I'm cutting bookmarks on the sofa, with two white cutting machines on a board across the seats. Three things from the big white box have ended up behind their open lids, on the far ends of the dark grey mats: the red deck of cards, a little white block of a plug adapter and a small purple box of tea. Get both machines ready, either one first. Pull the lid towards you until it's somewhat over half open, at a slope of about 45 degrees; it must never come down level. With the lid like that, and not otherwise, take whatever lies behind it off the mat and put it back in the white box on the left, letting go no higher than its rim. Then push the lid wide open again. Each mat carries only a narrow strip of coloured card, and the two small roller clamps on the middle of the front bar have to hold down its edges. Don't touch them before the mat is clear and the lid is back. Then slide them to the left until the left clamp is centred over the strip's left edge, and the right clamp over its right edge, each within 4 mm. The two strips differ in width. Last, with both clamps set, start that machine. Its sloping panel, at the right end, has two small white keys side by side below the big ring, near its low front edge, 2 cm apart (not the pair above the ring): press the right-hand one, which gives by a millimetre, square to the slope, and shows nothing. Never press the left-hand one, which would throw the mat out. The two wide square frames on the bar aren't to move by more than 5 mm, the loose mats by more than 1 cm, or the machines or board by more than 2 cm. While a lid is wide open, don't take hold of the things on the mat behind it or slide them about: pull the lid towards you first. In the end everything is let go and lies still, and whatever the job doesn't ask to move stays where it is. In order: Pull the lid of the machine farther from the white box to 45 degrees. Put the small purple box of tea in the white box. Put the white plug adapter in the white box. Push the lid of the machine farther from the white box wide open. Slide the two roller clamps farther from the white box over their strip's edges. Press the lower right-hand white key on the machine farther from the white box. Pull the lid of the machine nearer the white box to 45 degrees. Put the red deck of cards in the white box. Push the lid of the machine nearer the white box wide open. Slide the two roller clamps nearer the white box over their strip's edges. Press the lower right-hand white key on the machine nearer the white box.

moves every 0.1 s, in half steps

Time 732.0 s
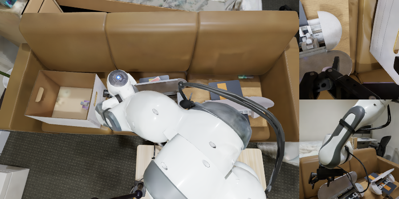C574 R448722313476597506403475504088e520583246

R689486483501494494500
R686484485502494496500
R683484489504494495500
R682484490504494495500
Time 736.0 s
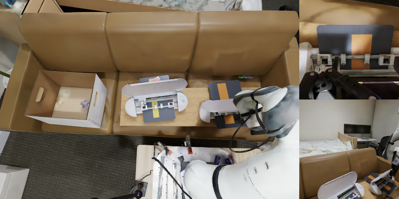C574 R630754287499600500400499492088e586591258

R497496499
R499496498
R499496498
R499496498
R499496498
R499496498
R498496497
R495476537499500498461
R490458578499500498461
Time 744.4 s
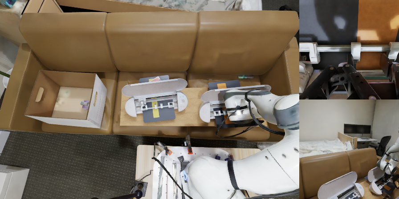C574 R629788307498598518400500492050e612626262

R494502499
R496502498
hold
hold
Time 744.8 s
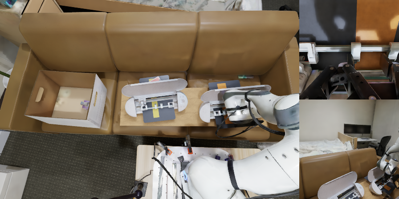C574 R629788307498598518400499492050e612625262

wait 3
R509500499
R519498500
R516496499
R513492499
R516464495
R516438492
R530418481493498500500
R546402475487498499500
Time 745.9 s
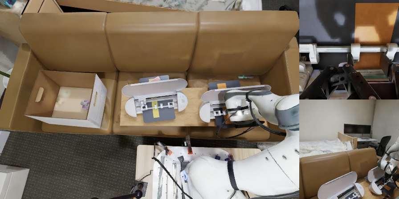C574 R629785304497599516400499491050e610622262

R571396466479500497500
R583396466472500494500
R570408476474502493500
R553422490480502494500
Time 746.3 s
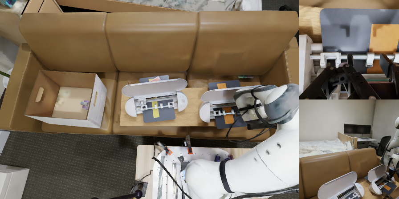C574 R639775297498600503401498490050e600612266

R534444504490502495500
R523462509495502496500
R520472509
R518474510
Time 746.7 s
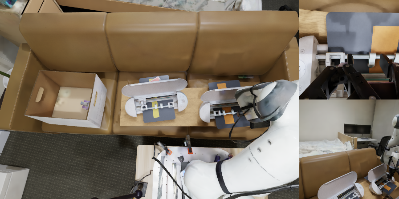C574 R641773296499600500400499490050e595610269

R516474511
R516474514
R513474513
R509478513
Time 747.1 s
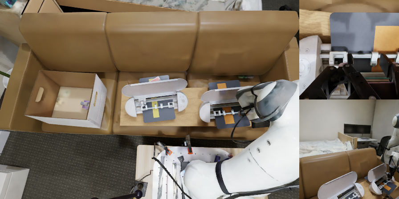C574 R642771297500600499400500491050e595609268

R504486509
R500496504
hold
R500506496
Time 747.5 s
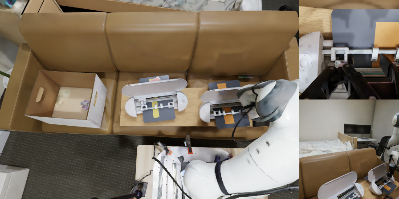C574 R642769298500600500400500491050e594607268

R500506496
R500506496
R501506497
R501504497
R502504499
R502504499
R503504501
R503504501
R504502502
R504500502
R504500502
R504500502
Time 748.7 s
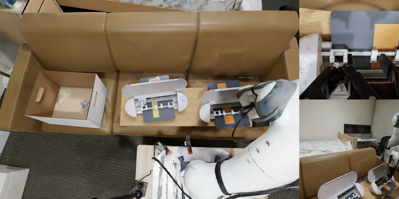C574 R642769297499600499400499491050e594608268

R553506494500500500460
R603510486500500500460
R635516480500500500460
R647520477501500502463
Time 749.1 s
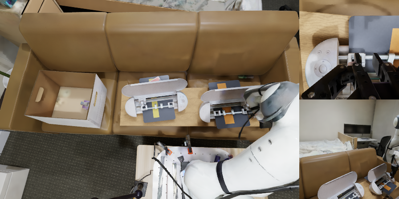C574 R655769295502600499400502492021e598610267

R636524482500498504474
R621526489500498504484
R592530503500496504495
R570536512502496503500
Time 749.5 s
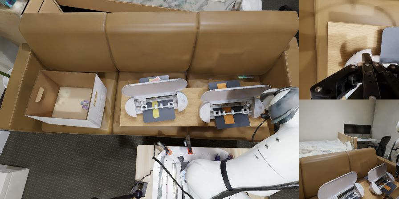C574 R674772291501600499400501494000e606617264

R542544525502494503500
R525548531500494504500
R510540530500494504500
R502530525500496504500
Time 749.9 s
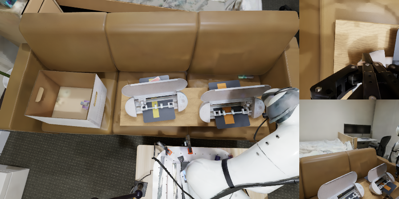C574 R678777293501600499400501493000e609624264

R497522521
R494516520
R494518523
R492522524
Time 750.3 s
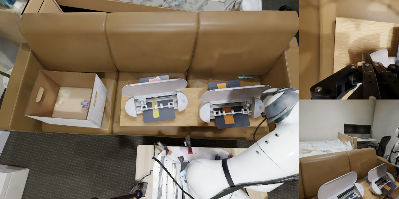C574 R678780295501600499400501492000e610627265

R492526524
R492528524
R492524522
R492518522
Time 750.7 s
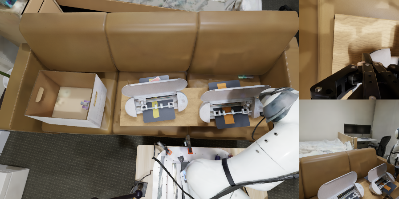C574 R678783296501600499400501491000e610629266

R493510519
R494506516
R493504514
R491502513
